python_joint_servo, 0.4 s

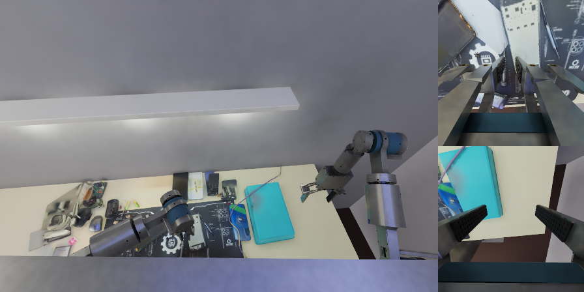R joints 124 -77 -88 -79 9 114 -6, 414 -387 191, -1 -1 -100, 1 -100 1, 92. L joints -95 -96 148 -81 -2 88 -62, 313 126 45, -1 -1 -100, 5 -100 1, 22. Torso joints 223. Base. Camera 55 0 958, 64 -1 -77, 1 -100 2
right.servo_j([2.163, -1.346, -1.532, -1.387, 0.165, 1.997, -0.099])
right.gripper.move(0.092)
left.servo_j([-1.655, -1.672, 2.589, -1.412, -0.033, 1.538, -1.074])
left.gripper.move(0.022)
torso.move(0.223)
base.move(0.000, 0.000, 0.000)

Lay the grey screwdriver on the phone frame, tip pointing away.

left.servo_j([-1.616, -1.672, 2.571, -1.441, 0.006, 1.549, -1.037])
left.gripper.move(0.024)
